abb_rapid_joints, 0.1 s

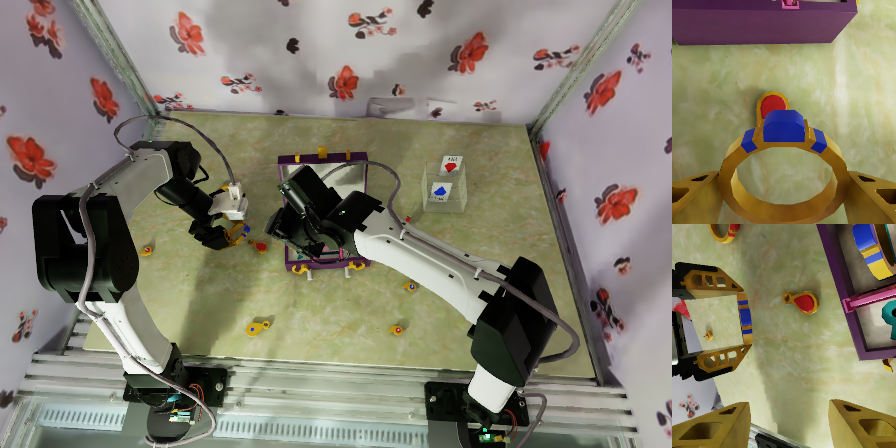R joints 52 107 90 -36 -11 73, 275 102 158, 20 58 -79, -22 -76 -61, 37. L joints 1 112 82 -73 32 94, 318 230 76, -16 -54 -83, -98 0 19, 60. Camera -21 -15 784, 47 2 -88, 6 -100 1
T_ROB_R: MoveAbsJ [52.3,107.1,89.8,-36.4,-11.1,72.7], vmax, fine, tool0;
T_ROB_R: g_MoveTo 37.3;
T_ROB_L: MoveAbsJ [1.5,112.2,82.2,-72.6,32.4,93.6], vmax, fine, tool0;
T_ROB_L: g_MoveTo 59.5;

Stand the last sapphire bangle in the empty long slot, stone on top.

T_ROB_R: g_MoveTo 37.8;
T_ROB_L: MoveAbsJ [-4.7,108.4,78.6,-74.7,46.8,89.5], vmax, fine, tool0;
T_ROB_L: g_MoveTo 54.5;
